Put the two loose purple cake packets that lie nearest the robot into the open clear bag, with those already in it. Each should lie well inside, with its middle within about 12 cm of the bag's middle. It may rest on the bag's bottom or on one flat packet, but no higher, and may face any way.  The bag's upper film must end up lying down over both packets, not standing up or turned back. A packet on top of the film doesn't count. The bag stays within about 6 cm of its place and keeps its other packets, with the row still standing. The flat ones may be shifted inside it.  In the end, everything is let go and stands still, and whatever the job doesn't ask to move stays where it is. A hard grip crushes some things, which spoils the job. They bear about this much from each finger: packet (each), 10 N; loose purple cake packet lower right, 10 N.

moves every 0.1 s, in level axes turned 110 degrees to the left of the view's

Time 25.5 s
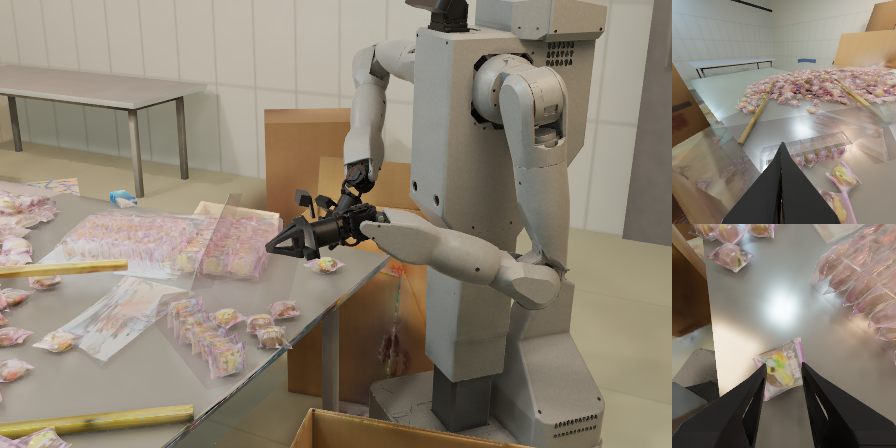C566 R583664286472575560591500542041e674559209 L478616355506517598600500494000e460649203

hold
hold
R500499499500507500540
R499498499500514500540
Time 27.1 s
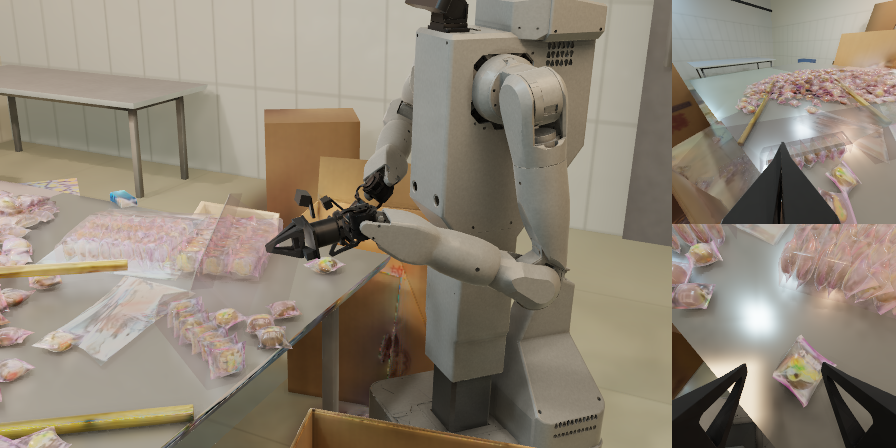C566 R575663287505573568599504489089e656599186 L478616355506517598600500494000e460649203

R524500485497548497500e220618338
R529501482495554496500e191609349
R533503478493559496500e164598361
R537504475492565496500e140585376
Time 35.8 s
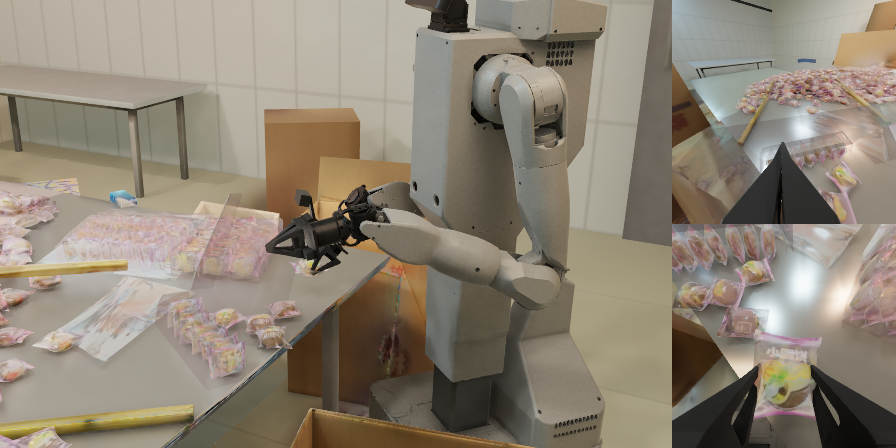C566 R544663311497573568600500505053e585642175 L478616355506517598600500494000e460649203

R481497515501489500500
R482495518502489500500e531504536
R474497518501485500500e538502544
R480497516501487499500e535500541
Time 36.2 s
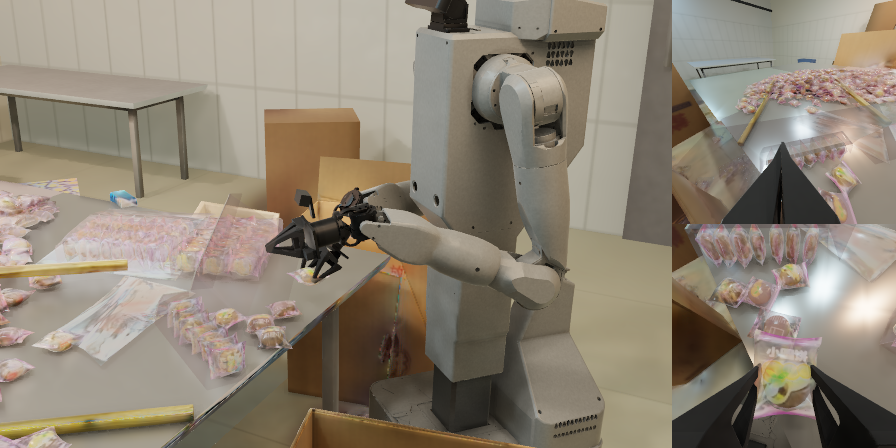C566 R533663316482573566597502524053e596643188 L478616355506517598600500494000e460649203

R486495523502489498500
R480496524502487498500
R478497516501488499500e526496543
R485496523502495499500e516497543
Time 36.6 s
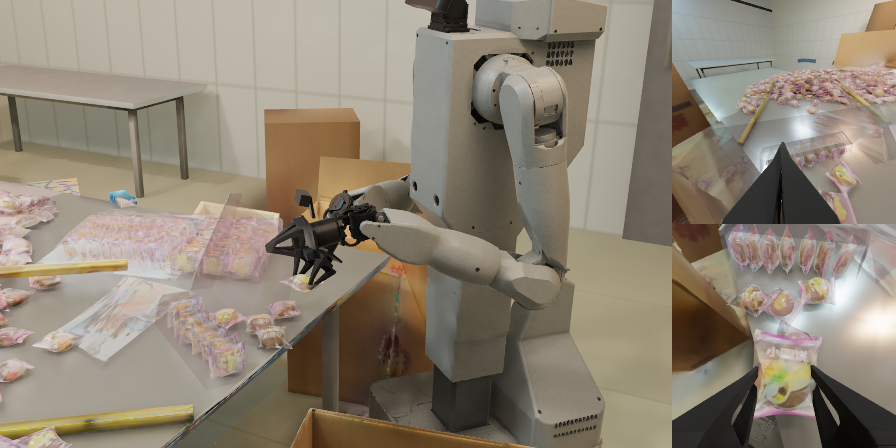C566 R524663322472573562592502539053e603643204 L478616355506517598600500494000e460649203

R487497530502498498500
R484497529
R479496528e493501538
R478497529e496498542
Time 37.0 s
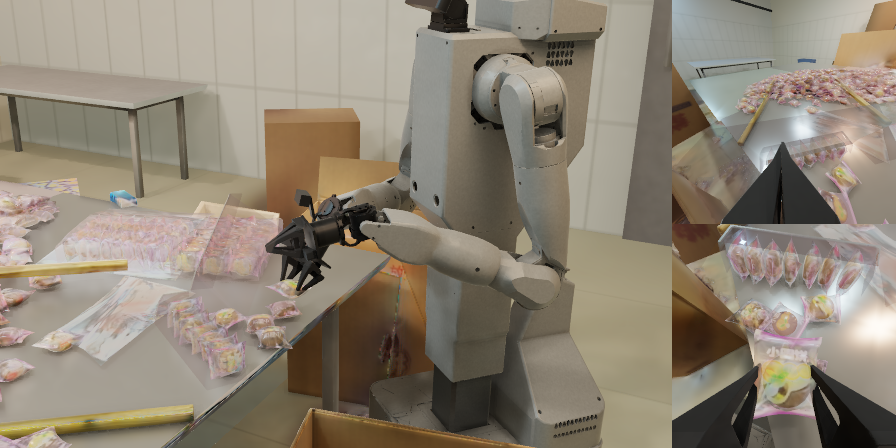C566 R517663331472573562592501540053e602644217 L478616355506517598600500494000e460649203

R480497532
R487494539
R484495533e493495537
R482497526e498493536
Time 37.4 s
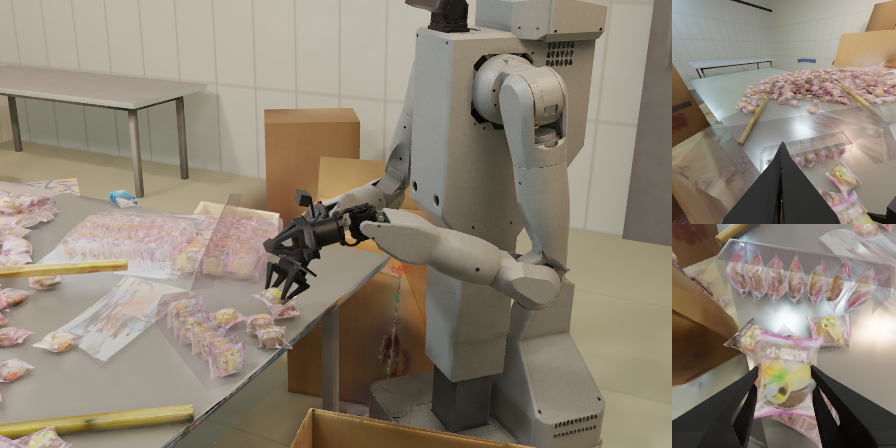C566 R510663343472573563592501540053e598643231 L478616355506517598600500494000e460649203

R488497519
R498500518
R498507512e508493517
R496511507e511491517
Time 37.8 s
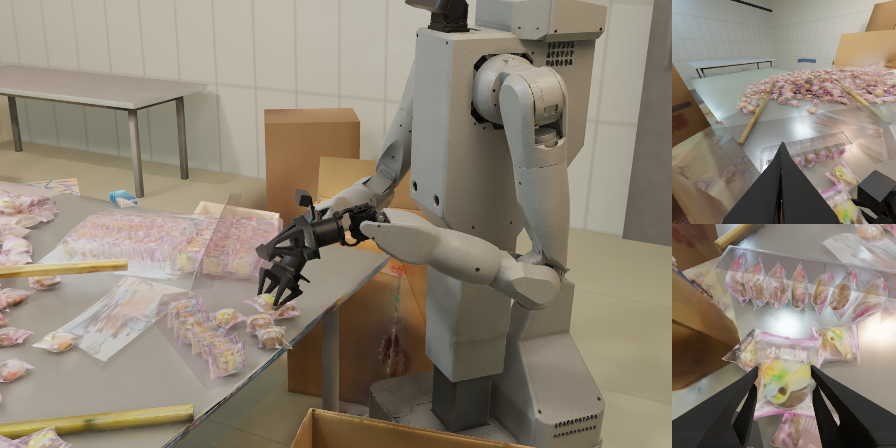C566 R506666347472573563592501540053e599641239 L478616355506517598600500494000e460649203

R497507506
R504502511
R502503507
R501506503e511493511
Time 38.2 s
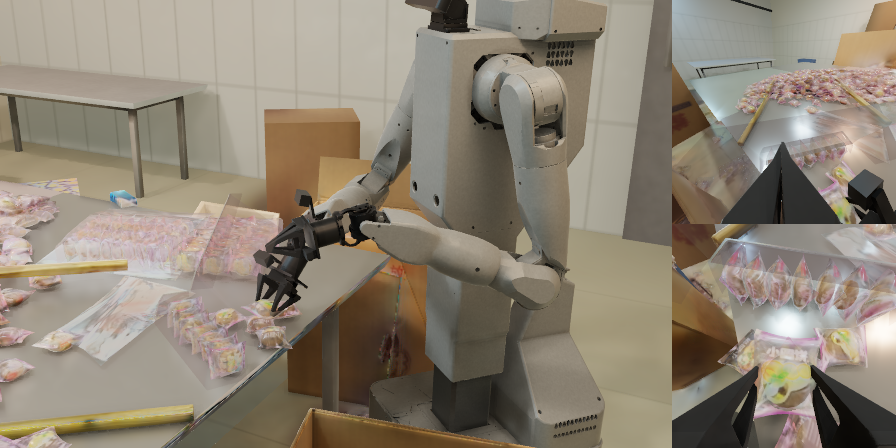C566 R506668349473572563592500540053e600639242 L478616355506517598600500494000e460649203

R500507502e513491512
R503504504
R506499508502501500518
R503498503501500500518
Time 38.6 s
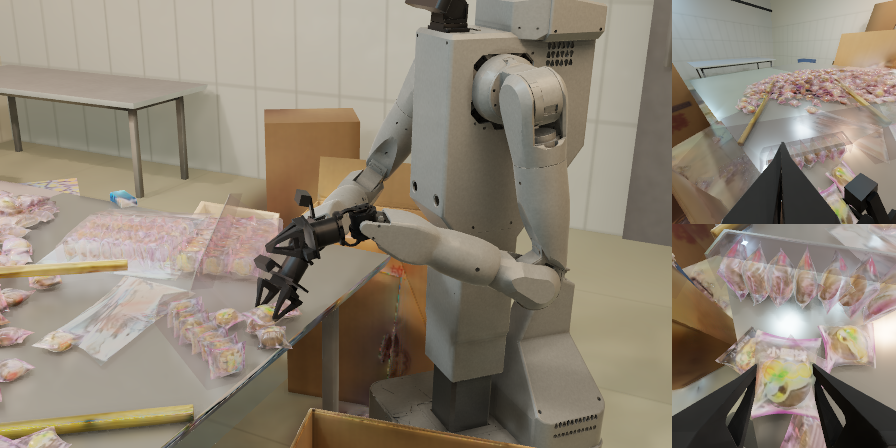C566 R506670349472573563592501540064e603637245 L478616355506517598600500494000e460649203

R501499501501500500511
R501499501
hold
R501499501
hold
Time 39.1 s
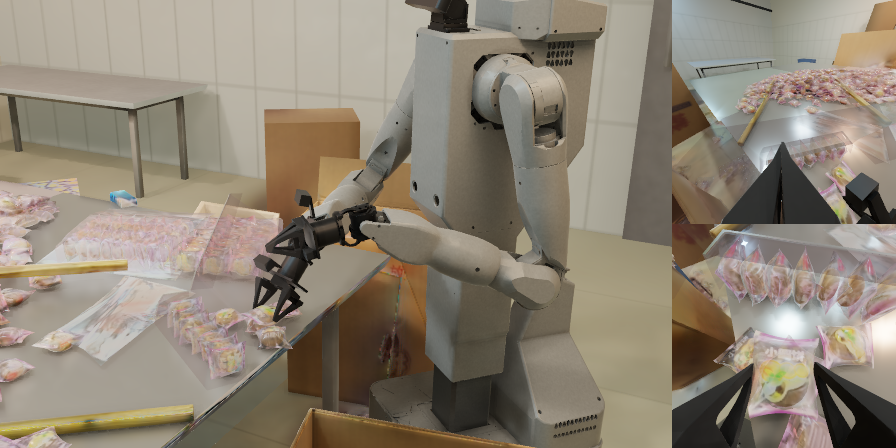C566 R507670350472572563592500540070e604637244 L478616355506517598600500494000e460649203

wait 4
R504488492
R508477483
R507478485
R510490478499500500506
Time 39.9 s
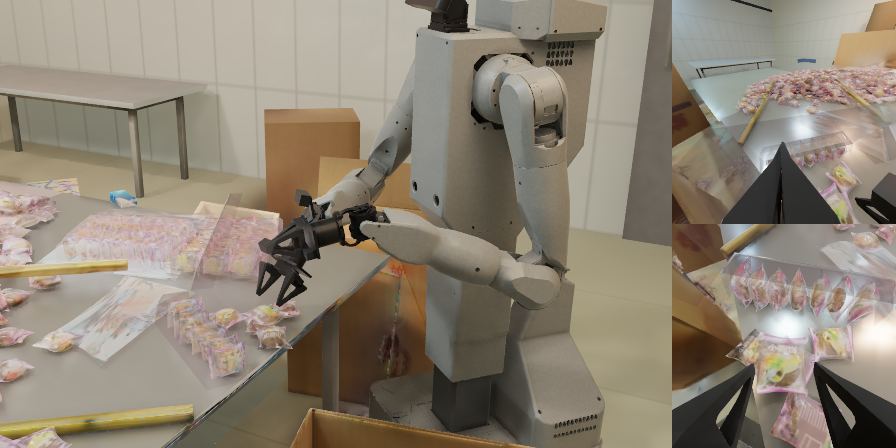C566 R509661346472571565592500540071e608636242 L478616355506517598600500494000e460649202

R516496471498500499506e526493486
R516499471e527492488
R519501474499500499508 L502506487
R521500474500501500508 L504513473
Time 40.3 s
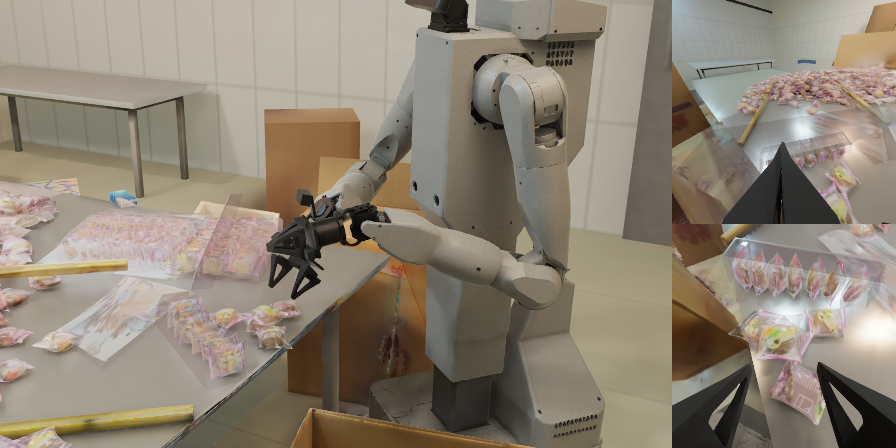C566 R515660336472572564592500540080e616634236 L478616353506516598600500494000e460648200

R521503470500500500505 L506519465
R523504468499500500508 L506523464
R525501469500500500508 L505521466
R524499471500500500505 L504517468
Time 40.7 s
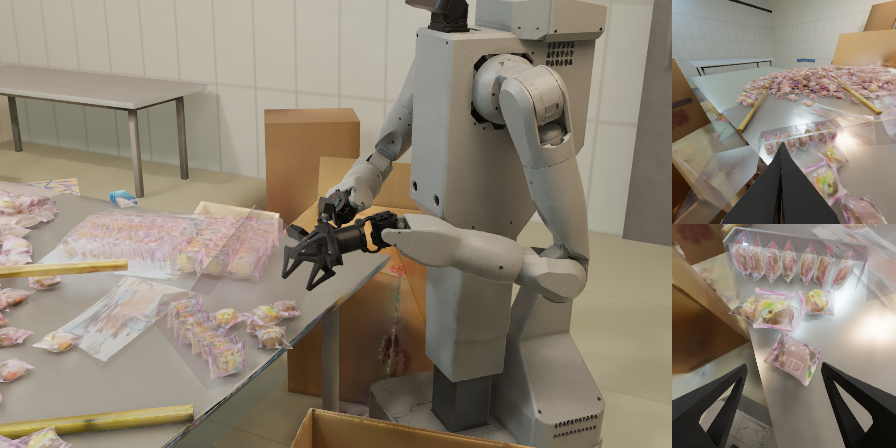C566 R524660324472572564592500540089e627630227 L481624340506517598600500494000e458646184

R526496474501500500500 L504522469499502500500
R527493476 L503526470499503500500
R527492476502500500500 L503527471499504500500
R528491477503500500500 L504529473499504500500
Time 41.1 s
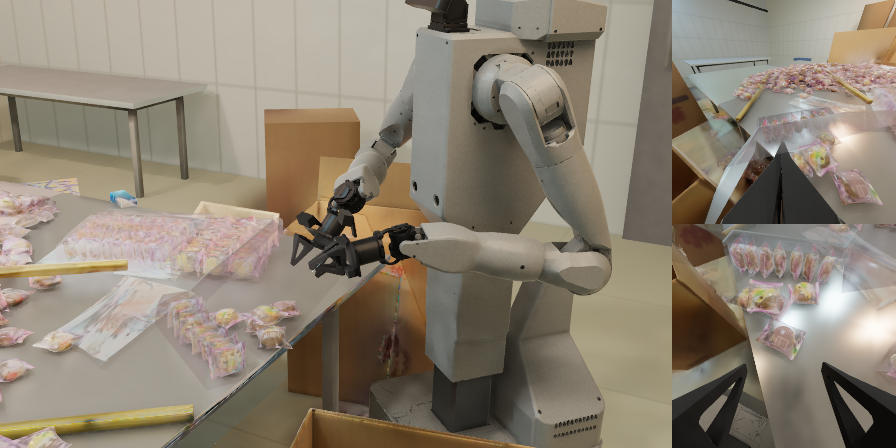C566 R534656316472569566592500539089e639622219 L482632329510516598599500490000e455641171

R528491476502500501500 L504530475499503501500
R528490477502500500500 L503531477499503501500
R518495486 L502535480
R506501493e502498488 L500538484
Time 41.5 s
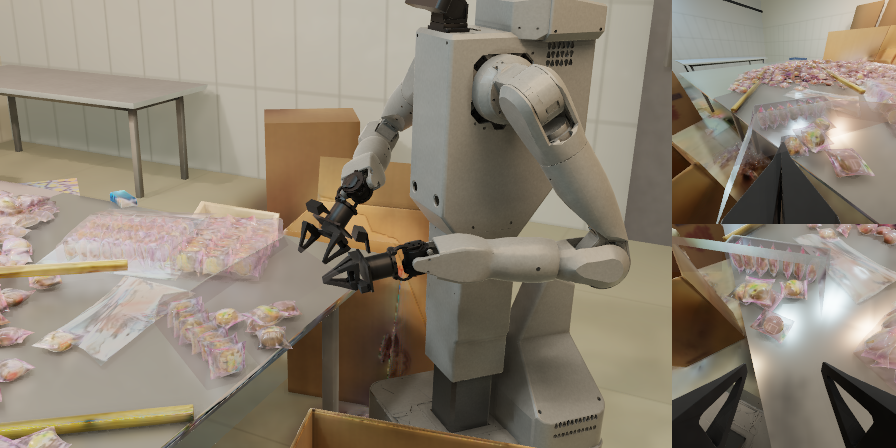C566 R542653309471567568592499540089e649613213 L483643321513516598599500487000e451637162

R498501498e494507490 L501538486
R498501498 L502538487
R498504495 L502538488
R499502498 L500535489
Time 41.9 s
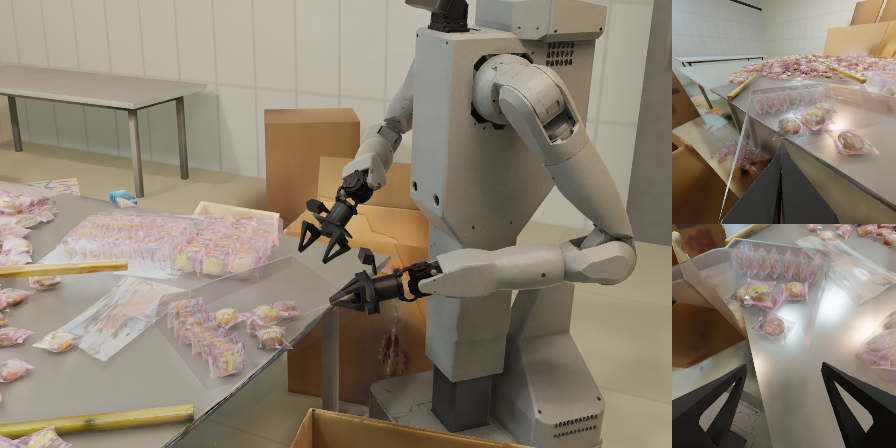C566 R542652309471567569592500539089e647615211 L483657317513516598599500486000e451635159

L500535492
L501537494
Re496504493 L501530496
Re496505492 L501526490
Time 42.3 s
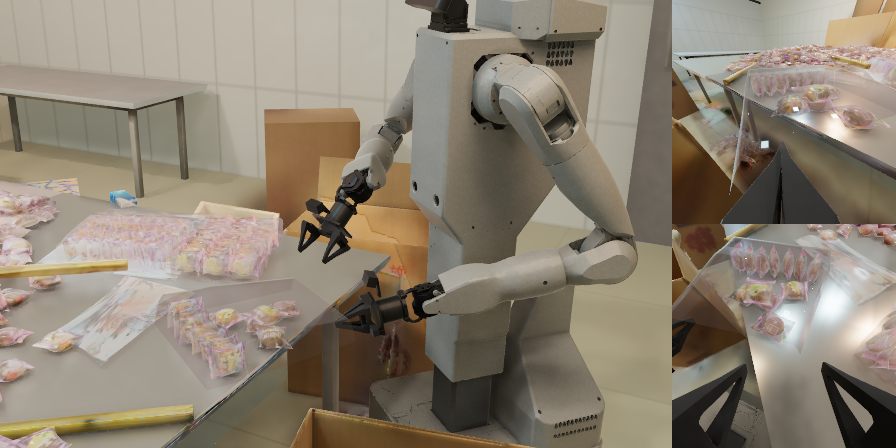C566 R542652309471567569592499539089e647615210 L483671314513518597599500486000e451635158

R499501498 L501523485
R499501498 L501512474499500500521
L500504466496500500521
L500495468497500500513
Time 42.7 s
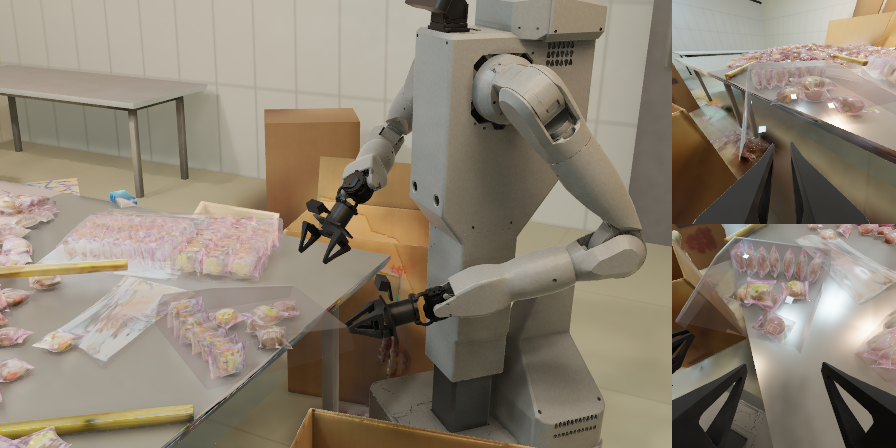C566 R542653309471567568592500539089e646616209 L483674305513519597599500487019e450631152

L498489480497500501540
L496487489496500501540
L496483494497500500540
Re497504495 L497487494497500500537
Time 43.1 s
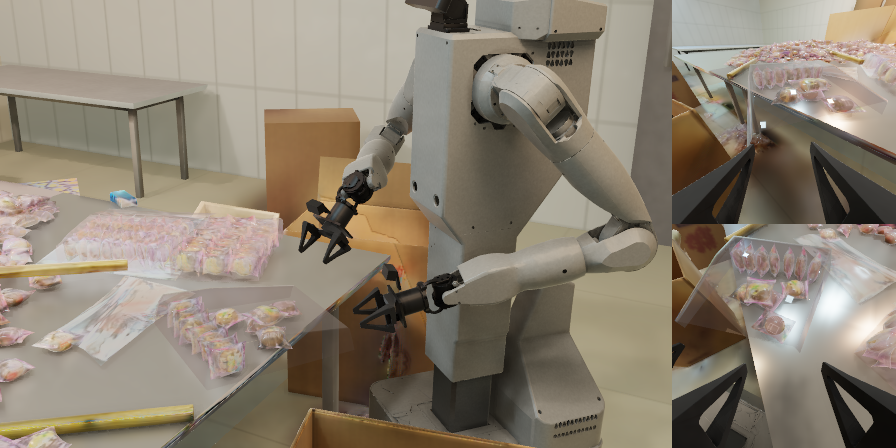C566 R542653309471567568592499540089e646616209 L483668301513523596599500486071e448627147

Re496504495 L496492494498500501525
L497494494498500501510e489495496
L497495495e487496498
L497493496498500500500
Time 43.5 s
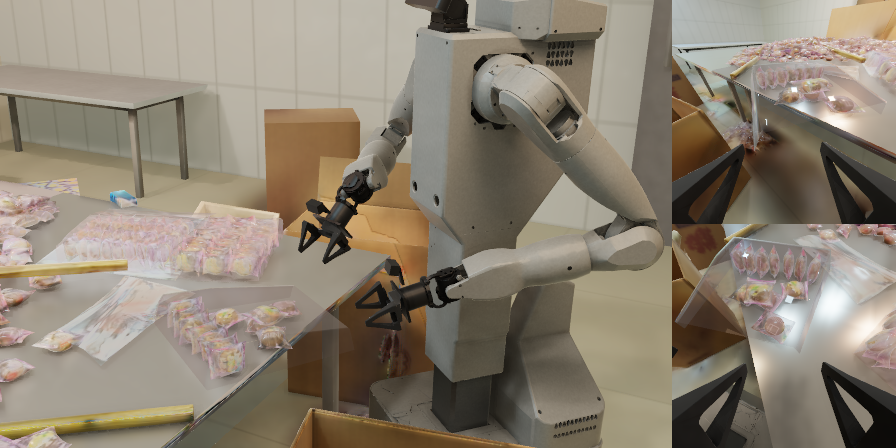C566 R542653309471567568592500539089e646617208 L481666299513526596599501486088e445626145

L499494496
L500495496
L500498497
Le494499500
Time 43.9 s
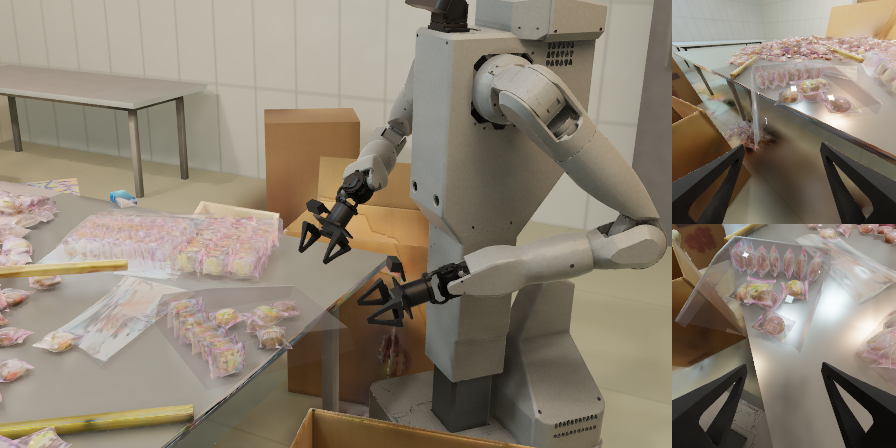C566 R542653308471567568592500539089e646617208 L481664298513527596599500487088e444625144

Le494500501
hold
hold
hold
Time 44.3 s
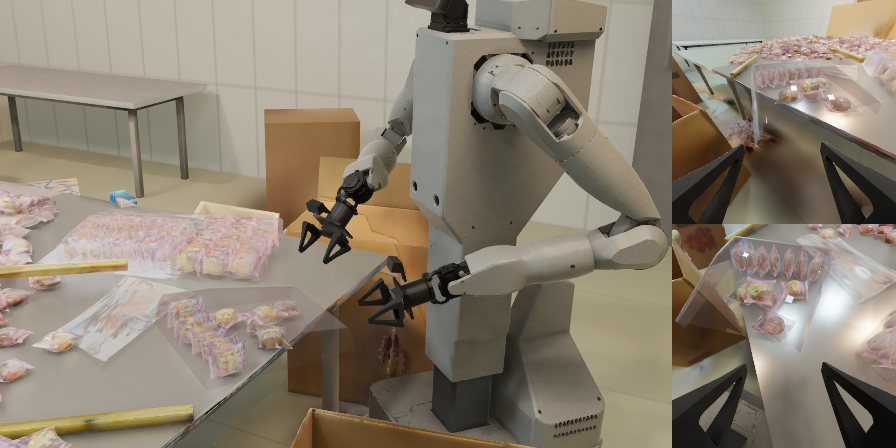C566 R542653308471567568592500539089e646617208 L481664298513527595599500487088e443625145

hold
hold
hold
hold
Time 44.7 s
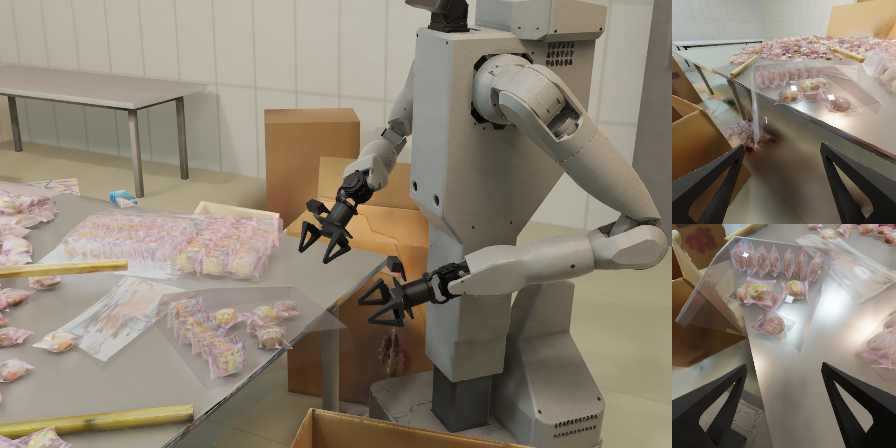C566 R542653309471567568592500539089e646617208 L481664298513527595599500487088e443625145

hold
hold
hold
hold
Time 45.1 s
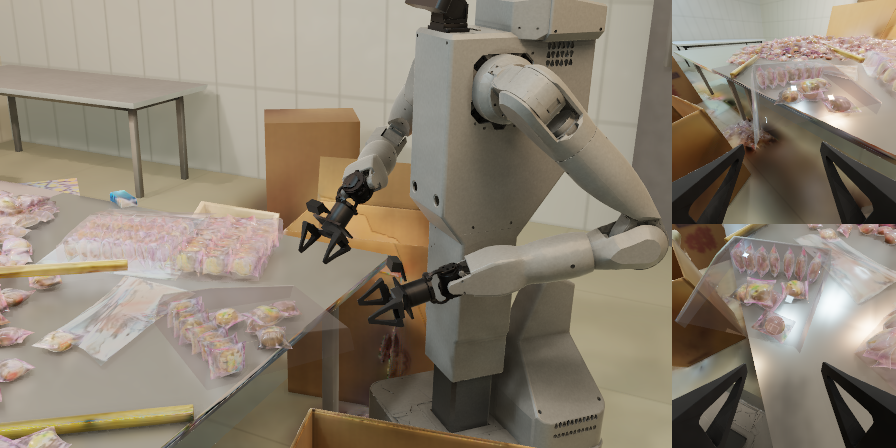C566 R542653309471567568592500539089e646617208 L481664298513527595599500487088e443625145

hold
hold
hold
hold
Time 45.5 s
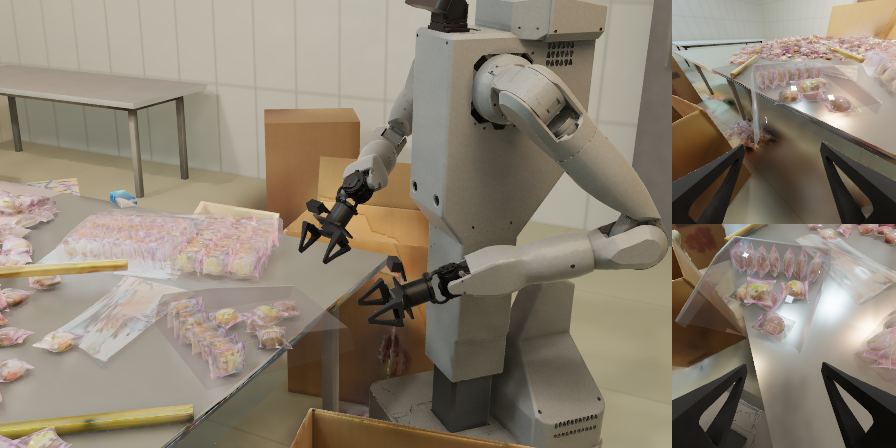C566 R542653309471567568592500539089e646617208 L481664298513527595599500487088e443625145

done
